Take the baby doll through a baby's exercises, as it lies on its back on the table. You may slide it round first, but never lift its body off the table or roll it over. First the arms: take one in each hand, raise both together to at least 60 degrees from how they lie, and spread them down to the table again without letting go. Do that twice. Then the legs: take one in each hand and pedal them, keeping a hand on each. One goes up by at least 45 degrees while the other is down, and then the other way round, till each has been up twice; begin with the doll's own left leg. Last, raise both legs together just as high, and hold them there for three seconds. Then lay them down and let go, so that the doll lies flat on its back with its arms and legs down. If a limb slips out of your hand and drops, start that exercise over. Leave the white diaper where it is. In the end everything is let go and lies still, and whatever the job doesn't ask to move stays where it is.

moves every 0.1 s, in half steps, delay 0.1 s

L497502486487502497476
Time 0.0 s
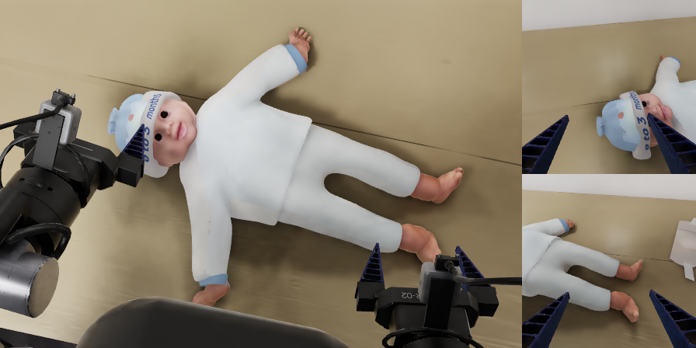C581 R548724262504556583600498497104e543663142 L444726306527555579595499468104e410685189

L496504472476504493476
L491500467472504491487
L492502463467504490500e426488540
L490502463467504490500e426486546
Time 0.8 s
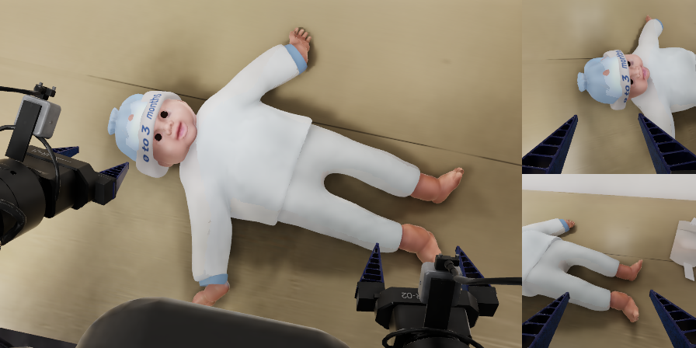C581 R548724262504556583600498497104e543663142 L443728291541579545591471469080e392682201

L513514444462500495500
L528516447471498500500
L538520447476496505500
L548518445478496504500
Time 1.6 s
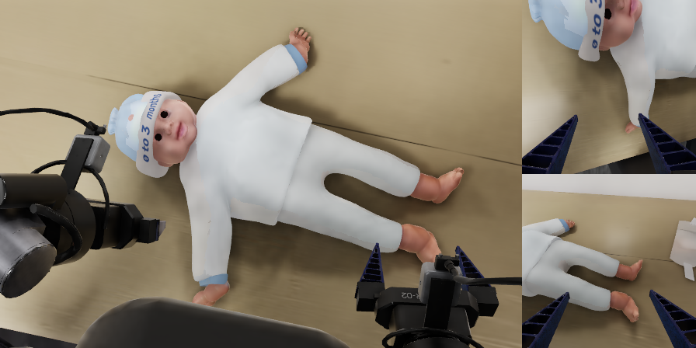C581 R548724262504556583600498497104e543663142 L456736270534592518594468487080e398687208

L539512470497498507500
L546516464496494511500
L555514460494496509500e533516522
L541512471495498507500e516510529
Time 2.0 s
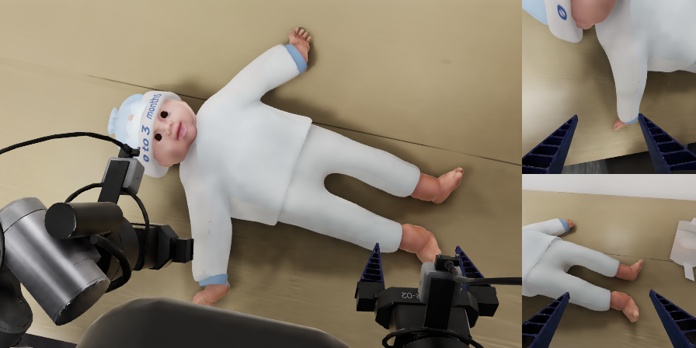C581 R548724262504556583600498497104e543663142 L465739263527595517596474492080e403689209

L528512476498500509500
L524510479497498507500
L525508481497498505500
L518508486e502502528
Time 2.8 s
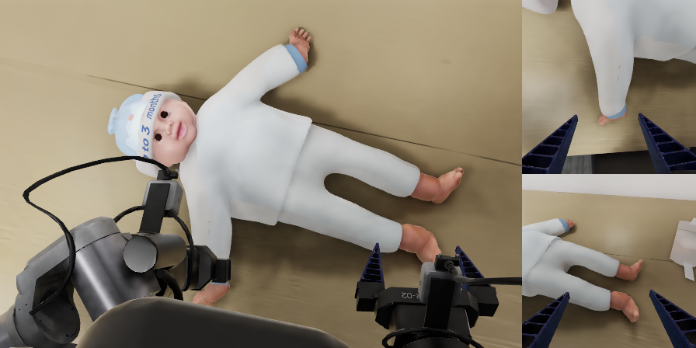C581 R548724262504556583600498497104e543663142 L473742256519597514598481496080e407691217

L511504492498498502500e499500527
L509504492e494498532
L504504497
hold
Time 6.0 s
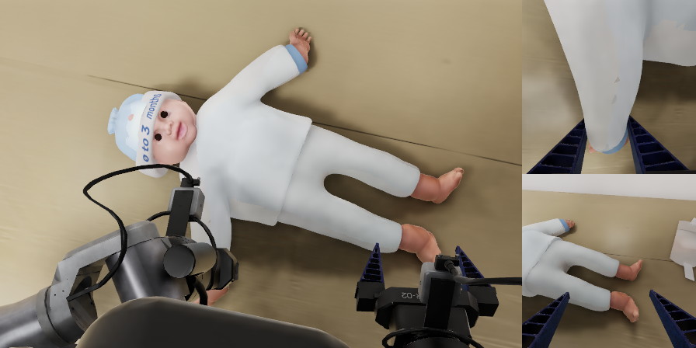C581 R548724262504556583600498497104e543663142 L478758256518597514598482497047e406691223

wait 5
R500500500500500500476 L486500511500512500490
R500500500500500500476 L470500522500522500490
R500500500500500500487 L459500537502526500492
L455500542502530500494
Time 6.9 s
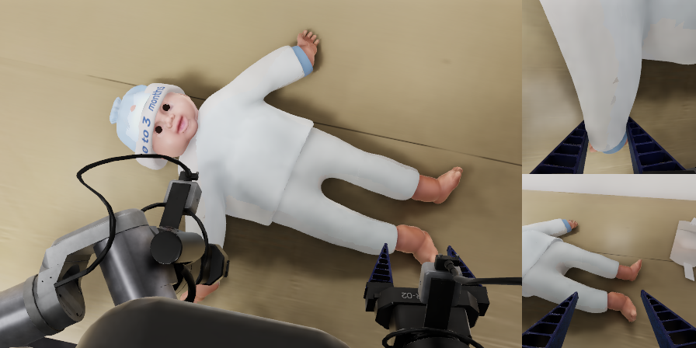C581 R548724262504556583600498497081e543663142 L474758259520598511597482486043e402689227

L456500546502530502495
L459500547502530502495
L461500549504530499505
L463500550507528496500
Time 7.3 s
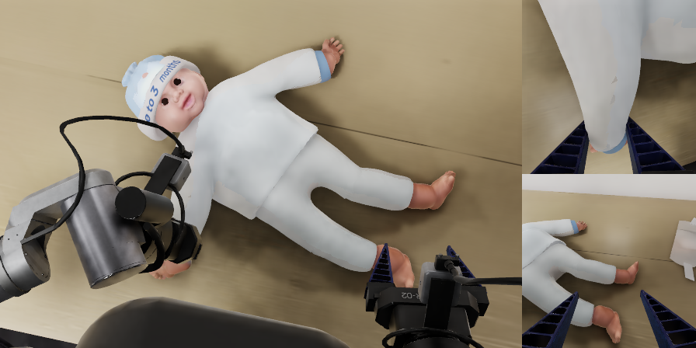C581 R548724262504556583600498497080e543663142 L465758267522597506591482463043e394684235

L468500552509528496500
L470500553511528496500
R496506519495488497500 L470500555511528494500
R491512537489476496500 L473500557509528494500
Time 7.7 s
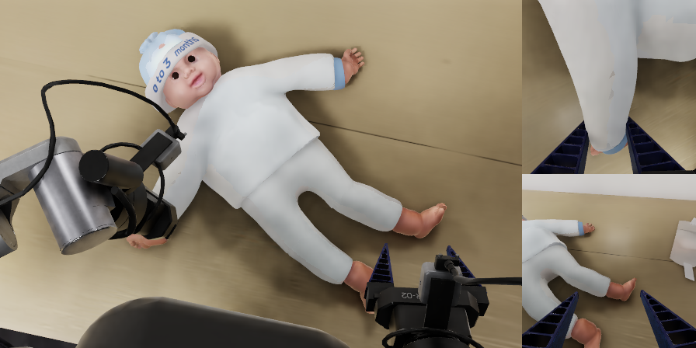C581 R548725263502557582600498498080e545664143 L459758277527596507580482442042e388677241

R490512553489468494500e621534571 L475500558507528494500
R492514559488464492500 L477500560509528494500
R490516559486462493500 L480500561509526492500e499486523
R490516559486464493500 L482500561507526493500
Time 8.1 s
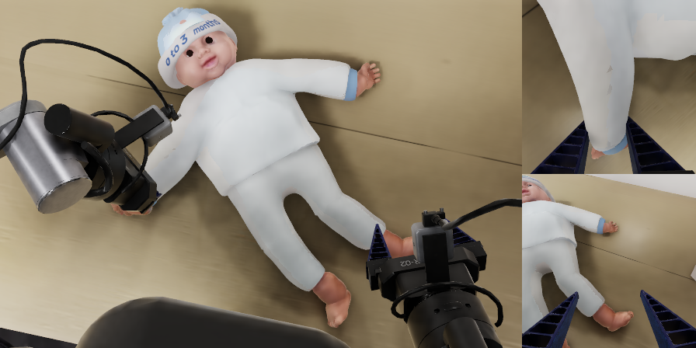C581 R545728272486565575598496522080e567670158 L454758288533594505564482425042e385672246

R490518559486464493500 L486500562507526493500
R490522559486464493500 L489500566507526493500
R492526559486464493500 L491500565507526493500
R492530559486464493500 L495500564506526491500
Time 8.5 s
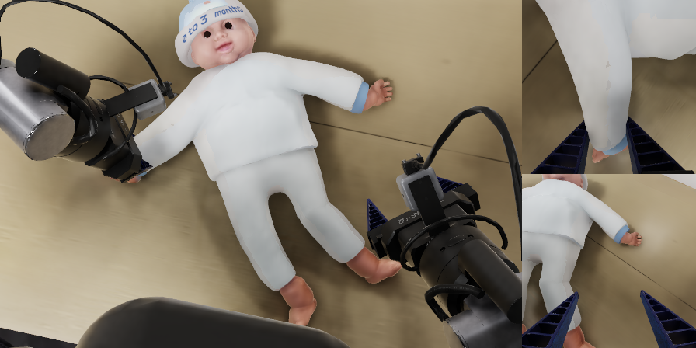C581 R542733284470573561588496548080e584670181 L452758299540592501544482412042e387670253

R494534552486468493500 L497500558504524491500
R498532541489476494500 L497500547503518495500
R499528533491482496500 L499500537501514496500
R499520523495488497500 L501500526501508496500
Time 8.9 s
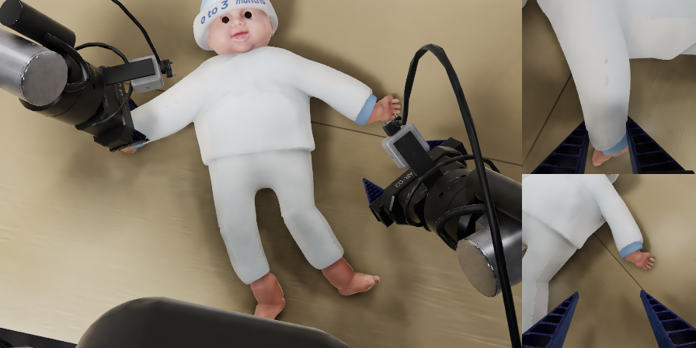C581 R541739293461579547575498566080e589668201 L452758310544589496527482405042e394669260

R497516517495490497500 L500500522502506498500
R495516513496490499500 L502500520502508498500
R495512515496492499500 L502500518502506498500
R498512511496494499500 L501500514502504498500
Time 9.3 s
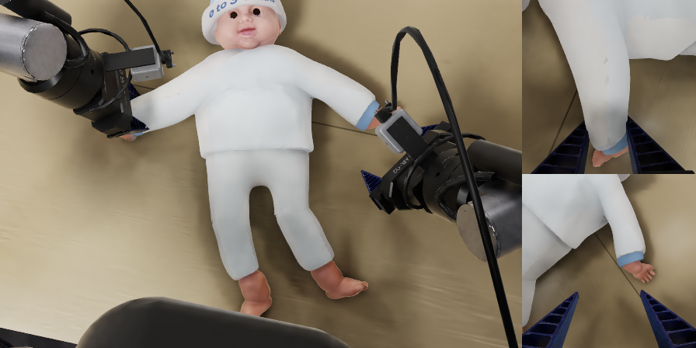C581 R540742297459581542570498571080e588669208 L452758313546588494521482404042e398669263

R498508511498494498500 L502500512500504498500
R497508507498494498500 L502500512500504500500
R495508507498494500500 L502500510502504500500
R498508509496494501500 L502500510
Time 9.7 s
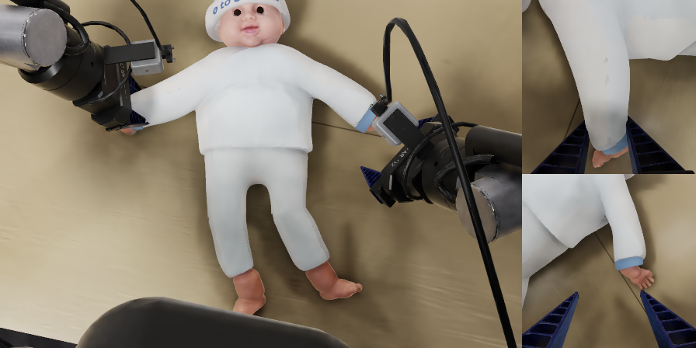C581 R540744299458582538567499575080e586669212 L452758316547588492517482403042e401668266

R499508506 L502500508500502498500
R499504504 L501500506
hold
hold
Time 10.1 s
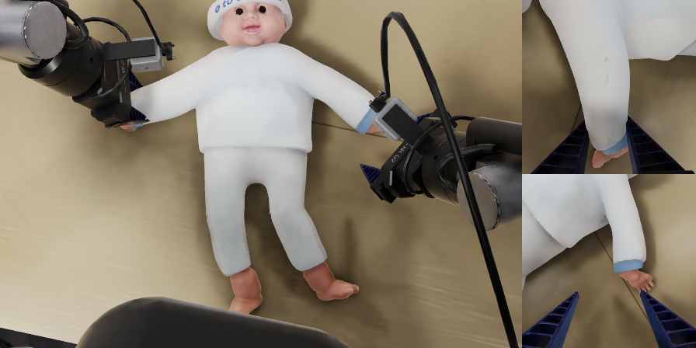C581 R540745300457583536565500576080e585669215 L452758316547588491515482403042e402668267

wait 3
R500500522500492500500
R501502545500484500500
R505506562500484498500
R503514563500484498500
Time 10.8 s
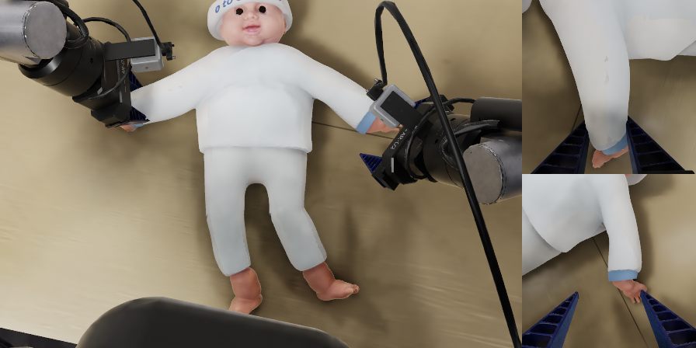C581 R539745306454583533558500581080e583669221 L452758317547588491516482403042e402668267

R502510538500492500500
R495522517
R486534511
R482532512
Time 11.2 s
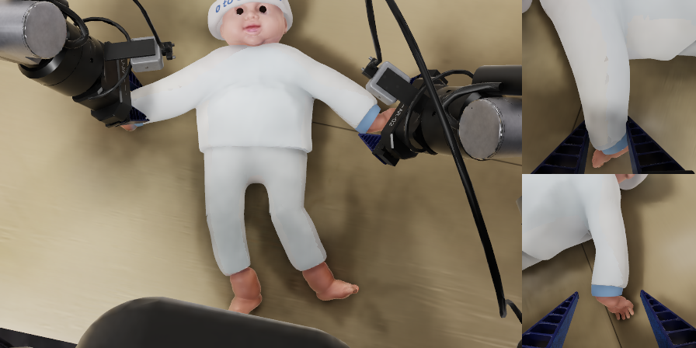C581 R538749313453583530554500584080e577669230 L452758317547588491516482403042e403668267

R492522510
R493518507
R493516507e495494513
R493514506e497492513
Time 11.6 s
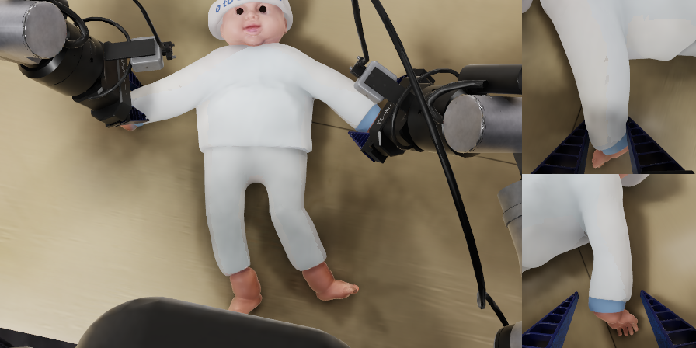C581 R535754315452583530554500584080e573671233 L452758317547588491516482403042e403668267

R499512504
R498510502
R495510503
R497510505
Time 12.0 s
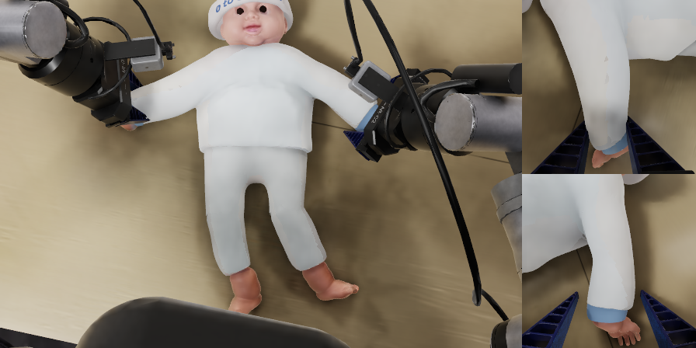C581 R534756316453583530554500584080e572670235 L452758317547588491516482403042e403668267

R495510505
R496504503
hold
hold
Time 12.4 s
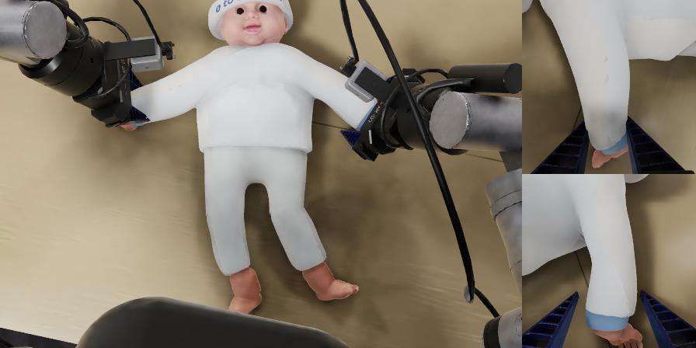C581 R533758316453583530554500584080e570671236 L452758317547588491516482403042e403668267

hold
hold
R502500500500500500471 L500500500500500500514
R502500500500500500471
R502500500500500500483 L500500498500500500496
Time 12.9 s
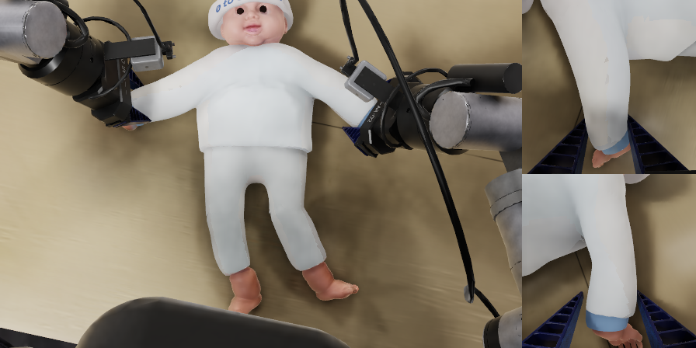C581 R533758317453583530554500584061e570670236 L453758317547588492516482403050e403668267

L500500498500500500489
L498500498500500500493
hold
hold
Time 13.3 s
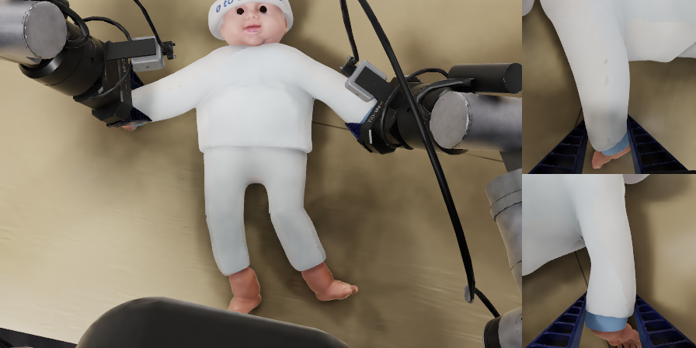C581 R533758317453583530554500584053e571670236 L453757317548587492515482403046e402668266

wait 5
R502494502503500495495 L498494500503498504495
R504488501504500491508 L496488501504496507508
R504474501512496481500 L498470500509494514500
R504462501517496472500 L500456502514490520500
R498454500518492470500 L508450500519492521500
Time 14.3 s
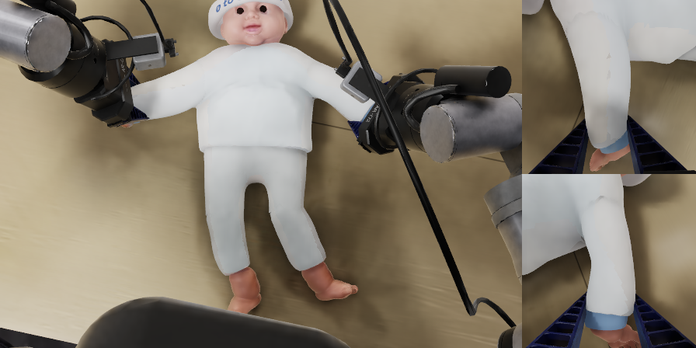C581 R534754317461585535554490584053e574669233 L452753317541591498523488403045e397666265

R492452500518490470500 L512450498519494521500
R484454499516488470500 L522450498518496519500
R477456499516486470500 L526450499517496521500
R472458502515484472500 L535452499517502521500
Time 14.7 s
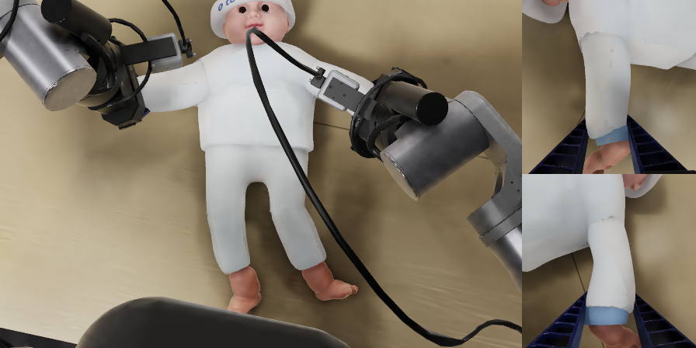C581 R534744317479588544544468584053e577668232 L453743317525596513531504405045e393663265

R465458501513482473500 L541456500516506519500
R462462502510482471500 L547462499514508520500
R456466503510482471500 L549466498512510520500
R464478501507488482500 L538478498509510513500
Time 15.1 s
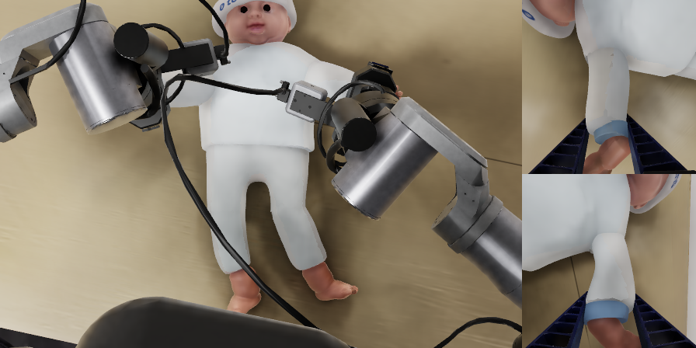C581 R529737317494587549526453585053e575667235 L460735318509597523527519406045e399662270

R473488499503492493500 L526490499505506505500
R482494500501494496500 L518494498503504504500
R484496499 L514496499
R488498500 L510498498
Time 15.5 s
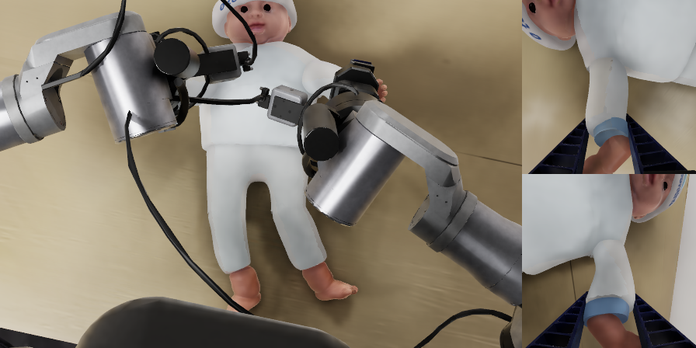C581 R526734317498586551518450585053e572667238 L464733318505596526523524406045e404661273

R490498500 L505500497
R490498500 L505500497
R490498500 L506500499
R490498500 L506500499
R492500500 L504500497
R494500499
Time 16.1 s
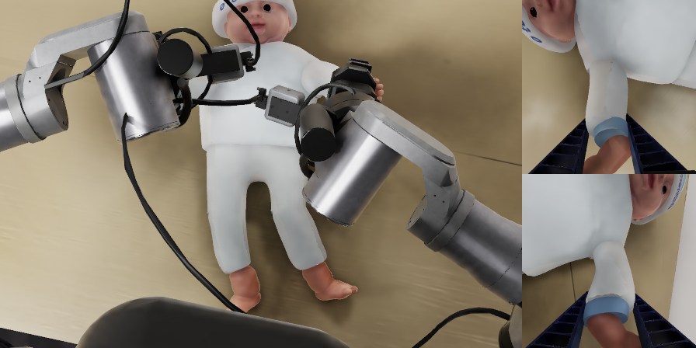C581 R525734318498586551518450585053e572667239 L464733318505596526522524406045e405661273

R496500499
hold
hold
hold
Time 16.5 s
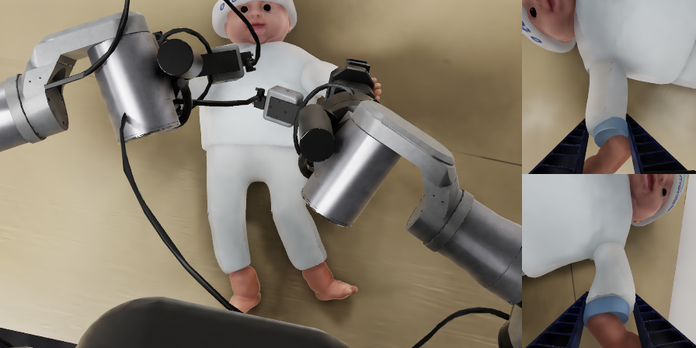C581 R525734318497586551517450585053e572667239 L464733318505596526522524406045e404661273

hold
R506504499499502504500 L494504499497498496500
R512508498498504509500 L487508498497496495500
R526520499495512517500 L471518500493494487500
R536532497491518526500 L463526499488492480500
R540540496488518529500 L457536499485492478500
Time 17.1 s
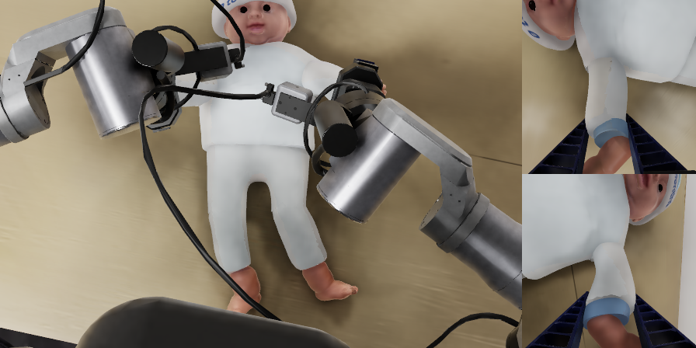C581 R527736318490586550526454585053e574667236 L462735318512597523526519405045e400661270

R538544494486516529500 L459540500485492478500
R529548494484516530500 L463546499485492478500
R525552493484514530500 L469548500485494478500
R517552492482512530500 L476550501483496479500
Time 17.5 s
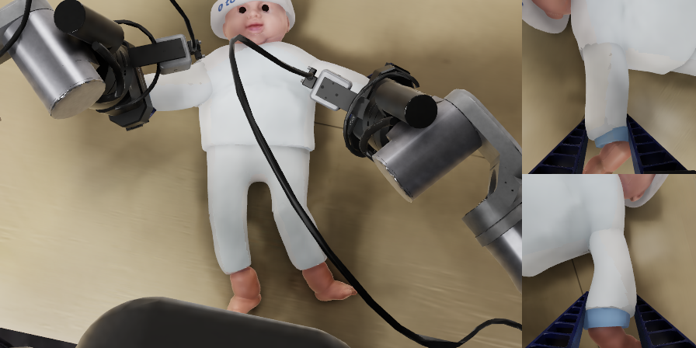C581 R533744318476587544544470585053e577667232 L455743317528595513531504405045e392663265

R513554491480510531500 L482550504483498479500
R503550495480508531500 L491550504485500478500
R498546498482506530500 L495550503487500478500
R498532502486504521500 L499536504491500486500
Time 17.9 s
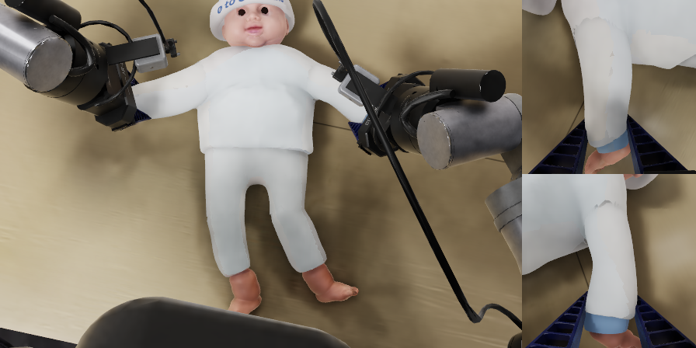C581 R534755316458585533552493585053e575669234 L452754316543590501528488405045e394666263

R498520502490504512500 L499522506494498493500
R503506504497502505500 L499506506
R503500504 L497500507
R506490501503500495500 L495492507502498502500
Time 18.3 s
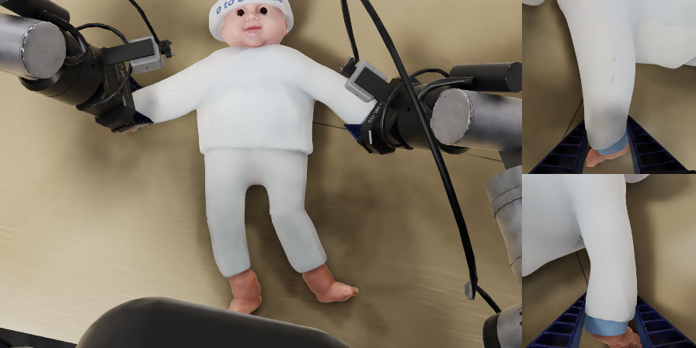C581 R533759316452583529553501584053e570670237 L453758316548588497527483405045e398668264

R509480502508500488500 L495484507505498505500
R509466502514498479500 L495466507511496514500
R506458501517496472500 L495454505514496520500
R500454500518492470500 L501448506517500521500
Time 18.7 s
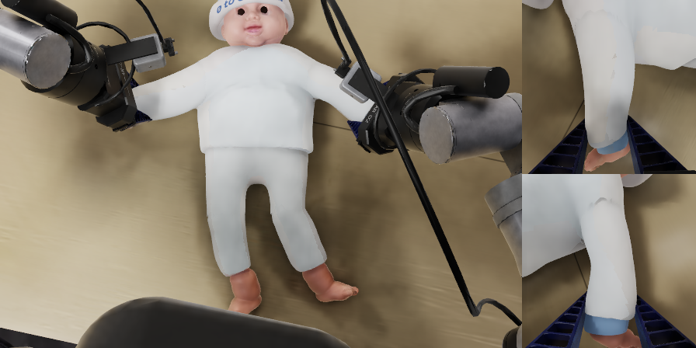C581 R534754317461585535553490584053e575668234 L452753317541591503531489406045e395666263

R496454499516490470500 L507448505517500523500
R491454498516490470500 L515448505517502523500
R485454499516488470500 L521448504517504521500
R480456500514486471500 L527452505517504521500
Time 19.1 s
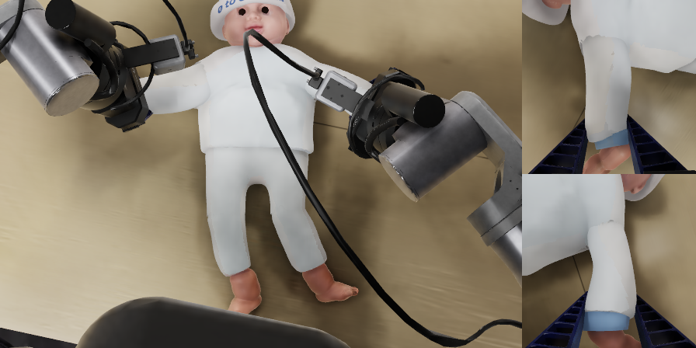C581 R533745317478587544543468584053e578666233 L454743317525596513532504405045e393662265

R476458503512486469500 L532454506517506523500
R472462504510484469500 L536460507515508522500
R468466504510482471500 L540466506514510520500
R478476502506488480500 L530476506511506514500
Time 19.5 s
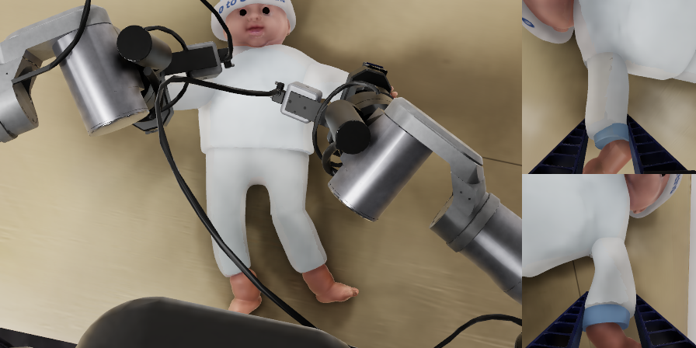C581 R527737317493587549525454585053e575666237 L461735317510597522526519405045e399661271

R486484503503492487500 L522484506506504509500
R503494504502500498500 L501496506502500502500
R513502503499506506500 L487502507499496496500
R527516503495512517500 L470514504493492487500
